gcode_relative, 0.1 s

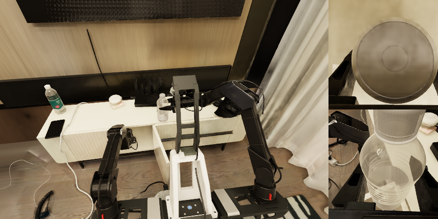R 407 65 491, 25 93 -26, 97 -25 1, 49. L 542 318 48, 73 5 -68, 7 -100 0, 76. Camera -294 131 1066, 75 -8 -65, -11 -99 0

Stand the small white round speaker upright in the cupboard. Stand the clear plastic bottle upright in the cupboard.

T1 G91 G1 X-0.3 Y12.7 Z-2.1 A0.0 B0.2 C1.5 S43.0
T2 G91 G1 X3.2 Y0.7 Z-4.5 A0.0 B0.0 C0.0 S35.8
